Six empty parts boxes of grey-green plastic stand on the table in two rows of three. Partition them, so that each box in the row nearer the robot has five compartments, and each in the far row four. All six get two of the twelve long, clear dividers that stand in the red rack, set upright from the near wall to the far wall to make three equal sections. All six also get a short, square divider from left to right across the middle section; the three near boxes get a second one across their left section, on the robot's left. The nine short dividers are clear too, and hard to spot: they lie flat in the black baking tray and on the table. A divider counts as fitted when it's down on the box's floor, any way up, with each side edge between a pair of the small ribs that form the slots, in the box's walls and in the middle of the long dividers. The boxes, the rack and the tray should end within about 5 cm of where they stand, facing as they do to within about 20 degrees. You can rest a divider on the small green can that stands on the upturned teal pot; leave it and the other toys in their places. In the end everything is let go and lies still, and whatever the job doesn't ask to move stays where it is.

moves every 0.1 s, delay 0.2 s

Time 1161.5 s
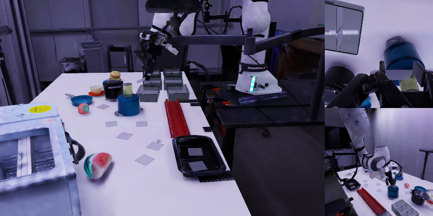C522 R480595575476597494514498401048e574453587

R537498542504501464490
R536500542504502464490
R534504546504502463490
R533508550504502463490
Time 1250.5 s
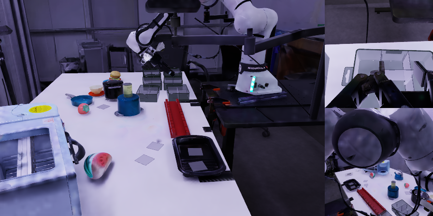C522 R516613659576565497498497400049e553496633

R500510499503500500490
R499508500
R499505500
R498503501
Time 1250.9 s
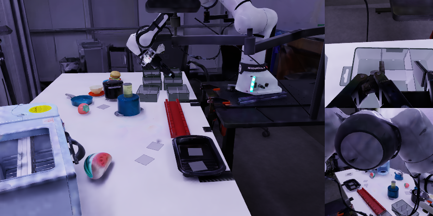C522 R516616659577564498498499400049e552497633

R498502501
R498502501
R499502501
R499502500
hold
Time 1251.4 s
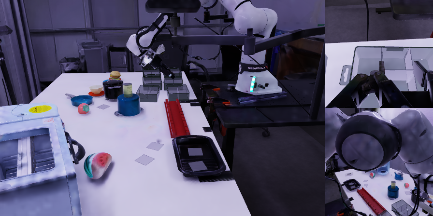C522 R516616659577564498498499400049e551498633

hold
hold
hold
R501500500500500500514
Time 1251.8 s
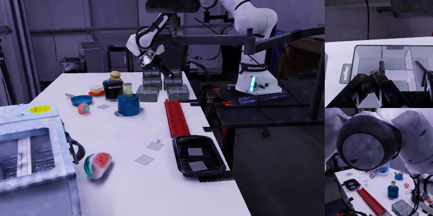C522 R515617659576564499498500400049e551498633

R501500500500500500513
R501500500500500500513
R501500500500500500505
hold
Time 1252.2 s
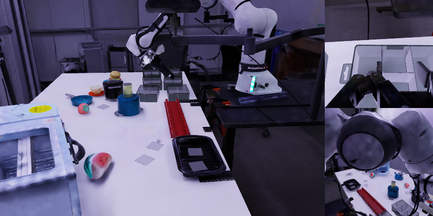C522 R515617659576564499498500400059e551498633

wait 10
R501492500
R501485500
R500480494
R500475487500500501500
R498478468499501502500
R497483451499503504500
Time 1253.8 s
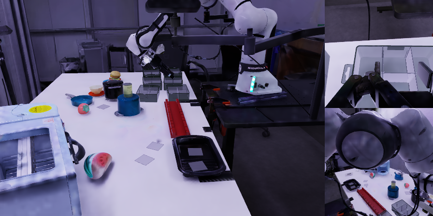C522 R515616659576565499498501400061e551496632

R495488433499504506500
R495491423499505508500
R495492414499506509500
R495491408500507511500e510460472
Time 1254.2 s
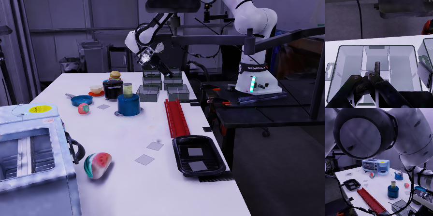C522 R512613646573568499497501400061e552491629

R496490406500508512500e510458469
R496489406501507512500
R496488407502507513500
R495489407503508513500
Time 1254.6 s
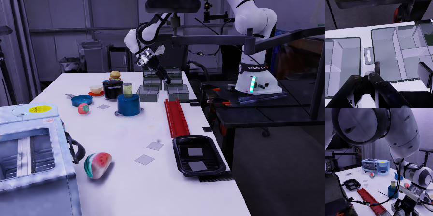C522 R508614619565576494491500400061e553483624

R495491408503508514500
R495492409503509514500
R495493410503509514500e506473459
R494494410504509514500e504476456
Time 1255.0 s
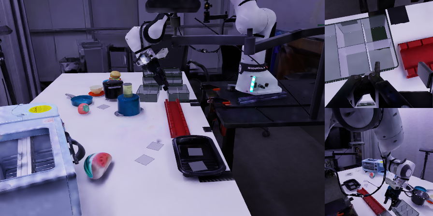C522 R504614590553585491484500401061e554476615

R493494411505509514500
R492494411505509515500
R491494411505509514500
R490495412505509514500
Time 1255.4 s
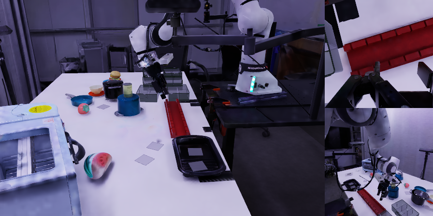C522 R501616562538592490475500403061e553472604

R489496412506508514500
R487498414506508514500
R485500415507507513500
R482502415507507513500e492509437
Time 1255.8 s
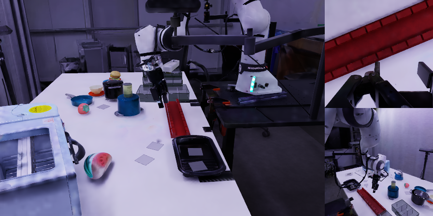C522 R499616533524597491467499406061e550471591

R478503414506507512500e491515435
R477505411506507512500
R478507415505506510500
R478510419505506508500
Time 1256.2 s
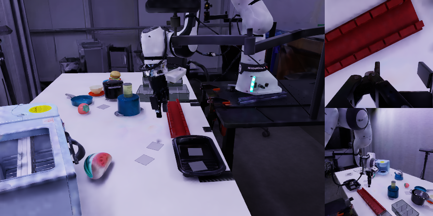C522 R497616507510599496460500408061e548472574

R479513429504505506500
R479516438505504505500
R482526460504503503500
R486536478504502501500
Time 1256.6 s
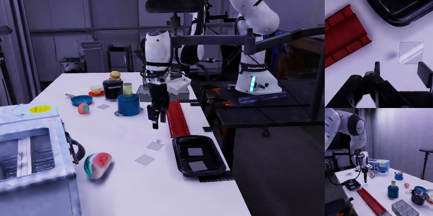C522 R493616483500600498456498410061e547478559

R489538492503502500500
R490536498
R490525497
R492514495
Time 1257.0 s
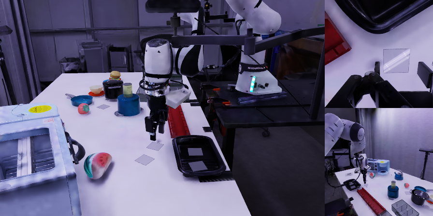C522 R492624476498600500454499411061e545485552

R493506493
R494502493
R494502494
R495503495
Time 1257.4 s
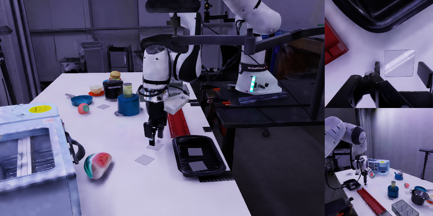C522 R491628476499600500454500411061e543489551

R496503497
R498503499
R499502500
hold
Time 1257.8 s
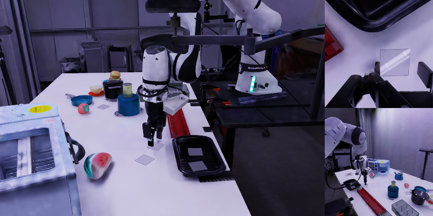C522 R490629475498600500454499411061e543489550

hold
R500499502
hold
hold
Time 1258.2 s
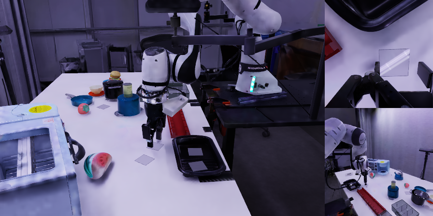C522 R489629475498600501453500412061e542490550

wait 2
R502502501500498500500
R502505501499497500500
R502506501499497500500
R503508502
R502509502
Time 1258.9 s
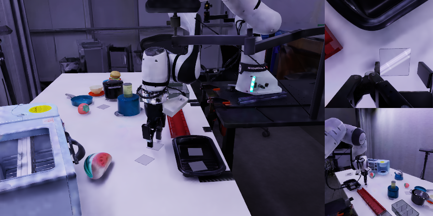C522 R489629475498600502454500411061e542490549

R501509502
R501509501499498500500
R500506499
R500504498
